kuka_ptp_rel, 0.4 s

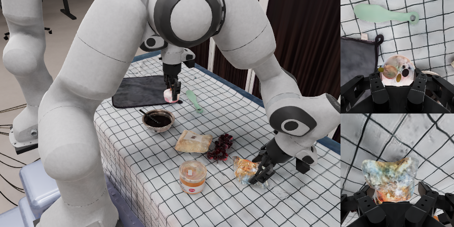R joints -11 32 -9 -113 22 120 -26, 496 -375 36, -27 35 -90, -80 -59 1, 85. L joints -18 12 -1 -137 2 148 -55, 477 88 96, 0 2 -100, -19 -98 -1, 55. Camera -56 -743 701, 43 69 -58, 84 -54 0

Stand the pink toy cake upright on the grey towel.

R: PTP_REL {A1 -0.01, A2 0.54, A3 0.19, A4 -0.23, A5 0.19, A6 0.99, A7 -0.27}
L: PTP_REL {A1 7.35, A2 -7.15, A3 4.38, A4 -11.15, A5 -0.58, A6 3.90, A7 28.47}
L: GRIP(44.6)
